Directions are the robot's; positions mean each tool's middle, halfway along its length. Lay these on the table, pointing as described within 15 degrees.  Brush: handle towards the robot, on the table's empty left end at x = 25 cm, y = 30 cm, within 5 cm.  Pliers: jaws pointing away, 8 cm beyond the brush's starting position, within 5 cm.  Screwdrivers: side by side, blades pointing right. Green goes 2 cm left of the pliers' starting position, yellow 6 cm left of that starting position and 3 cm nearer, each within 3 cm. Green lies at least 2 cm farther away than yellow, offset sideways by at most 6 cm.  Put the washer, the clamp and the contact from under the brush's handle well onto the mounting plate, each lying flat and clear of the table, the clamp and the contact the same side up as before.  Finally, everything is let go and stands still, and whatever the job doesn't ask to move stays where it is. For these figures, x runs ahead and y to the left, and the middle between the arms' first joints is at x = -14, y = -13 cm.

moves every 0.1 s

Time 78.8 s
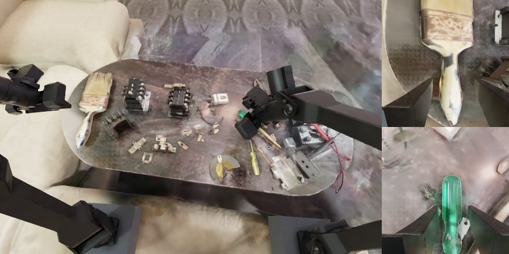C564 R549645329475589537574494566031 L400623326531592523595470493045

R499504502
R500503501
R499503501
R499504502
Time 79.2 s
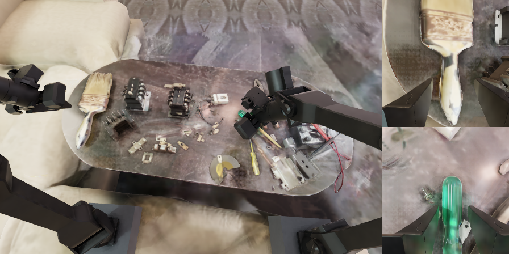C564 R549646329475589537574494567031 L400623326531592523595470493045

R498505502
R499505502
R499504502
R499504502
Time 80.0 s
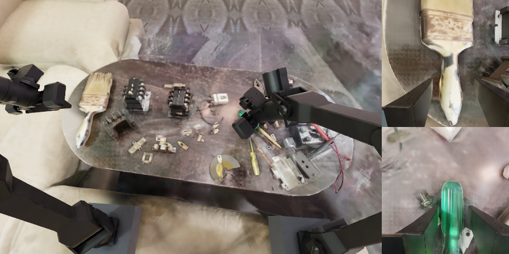C564 R548648330474589538574493566031 L400623326531592523595470493045

R500502499500500500478
R500503499500500500478
R501502499499501500489
R501502500499501500492
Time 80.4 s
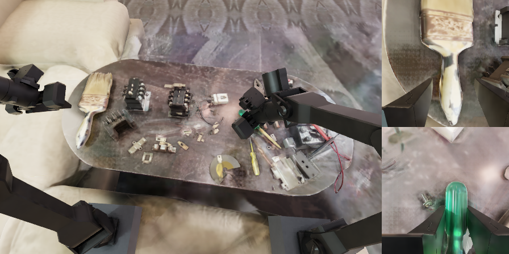C564 R548648330474589538574494567018 L400623326531592523595470493045

R501502500500500500492
R500502500500500499492
R501502499
hold
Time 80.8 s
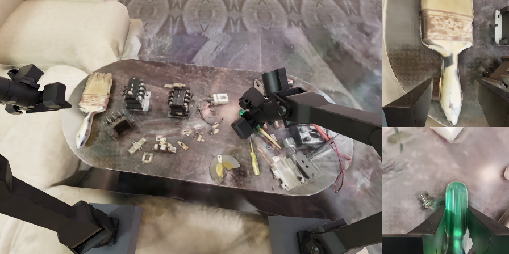C564 R548648331474589538575493566018 L400623326531592523595470493045

R500502499
R500502499
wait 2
R500493499
R500485498
R495478499500497500490
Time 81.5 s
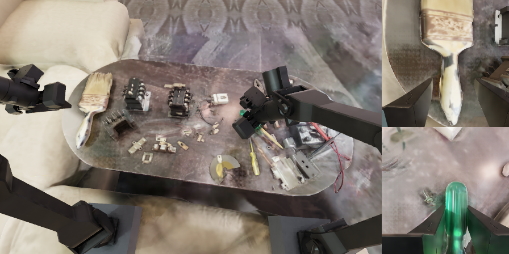C564 R548646330475590536575494566018 L400623326531592523595470493045

R490475500501494501490
R479475496501488501490
R471476494501484500490
R466476493501482500490
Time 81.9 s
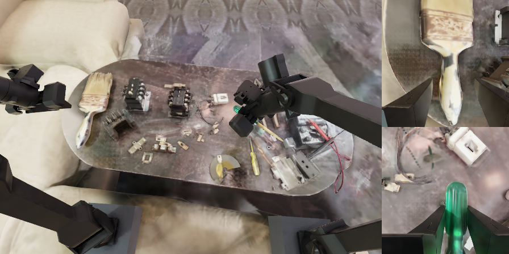C564 R540637328469589532562494578018 L400623326531592523595470493045

R466475493501482500490
R466475492501481500490
R467475492501481500490
R467476492501481500490
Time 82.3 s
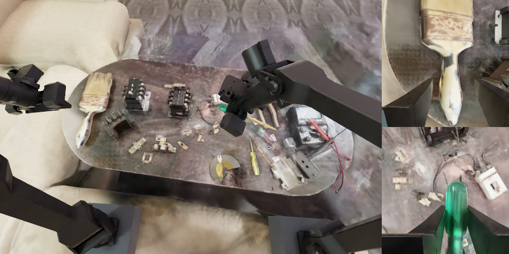C564 R526627326461589523540494592018 L400623326531592523595470493045

R466476492501482500490
R466476492500482500490
R466475492500481500490
R469477492501482500490
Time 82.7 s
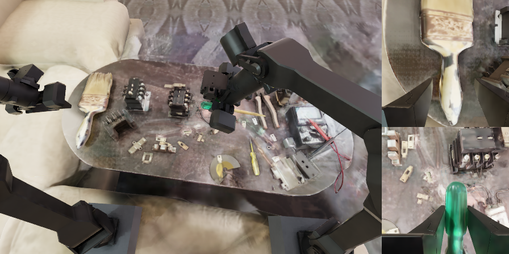C564 R513619323457590512515494599018 L400623326531592523595470493045

R473480493501485500490
R481486495500490500490
R487490497500493500490
R494494499501496500490
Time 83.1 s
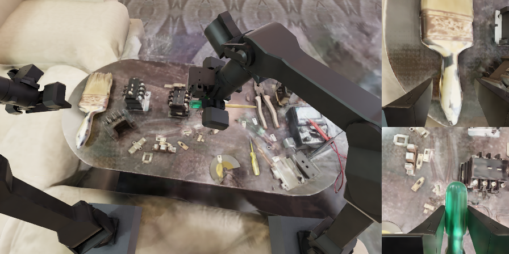C564 R506614322456590506502494600018 L400623326531592523595470493045

R498497500
R499498500
R499498500
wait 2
R500498500
hold
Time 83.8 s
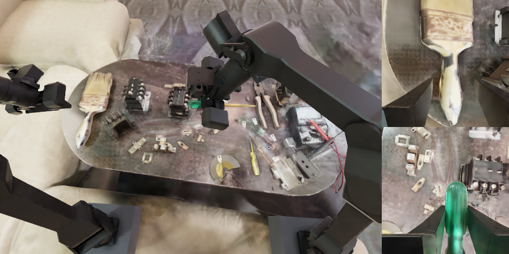C564 R505614322456590506501494600018 L400623326531592523595470493045

hold
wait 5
R491504503
R467513511503501499490
R438523516507502499490
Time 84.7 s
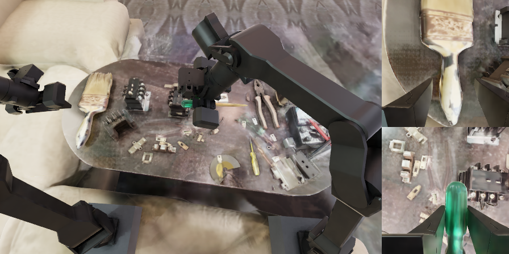C564 R497617324456590509501491600018 L400623326531592523595470493045

R416533514510502500490
R411536507510503502490
R421533498508503503490
R448522495505502503490
